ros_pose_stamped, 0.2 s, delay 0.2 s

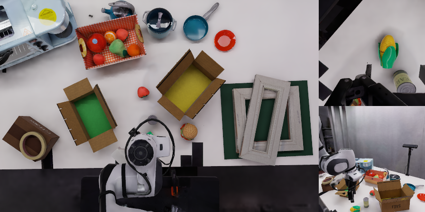R 356 16 125, 1 0 -100, 70 71 0, 75. Camera 441 -23 1165, 6 -2 -100, 0 -100 2
pose: {position: {x: 0.3559, y: 0.0161, z: 0.1248}, orientation: {x: 0.379, y: 0.926, z: 0.001, w: 0.003}}
gripper: {position: 0.0750}

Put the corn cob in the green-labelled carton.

pose: {position: {x: 0.3575, y: 0.0167, z: 0.0802}, orientation: {x: 0.378, y: 0.926, z: -0.001, w: 0.002}}
gripper: {position: 0.0747}
